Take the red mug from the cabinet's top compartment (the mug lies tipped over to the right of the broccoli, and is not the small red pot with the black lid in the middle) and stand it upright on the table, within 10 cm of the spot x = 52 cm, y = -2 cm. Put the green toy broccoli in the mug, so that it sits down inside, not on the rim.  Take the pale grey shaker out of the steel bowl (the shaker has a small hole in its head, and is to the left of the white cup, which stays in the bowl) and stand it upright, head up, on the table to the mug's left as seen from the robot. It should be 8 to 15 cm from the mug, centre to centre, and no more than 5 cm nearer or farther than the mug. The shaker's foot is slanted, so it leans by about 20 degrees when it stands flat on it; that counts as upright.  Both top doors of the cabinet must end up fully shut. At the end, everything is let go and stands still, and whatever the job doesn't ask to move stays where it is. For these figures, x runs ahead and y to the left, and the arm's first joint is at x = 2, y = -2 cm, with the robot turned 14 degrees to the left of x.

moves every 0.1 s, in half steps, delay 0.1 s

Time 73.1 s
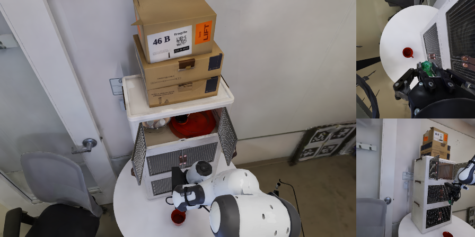C547 R510780385481596520497479598038e547638298

R484556509499482496490
R484560509502482493490
R488564511505480490490
R488574508505476487490
R487554512507482490490
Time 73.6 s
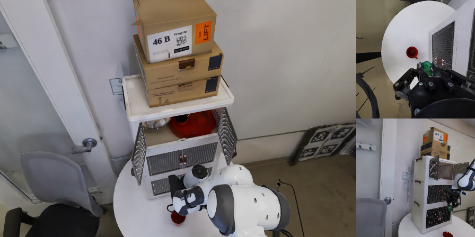C547 R507794382483598512482485597038e546645308

R486556511507480490490
R487560512509480489490
R488568508509476486490
R488552514509482489490
R484556512509482489490
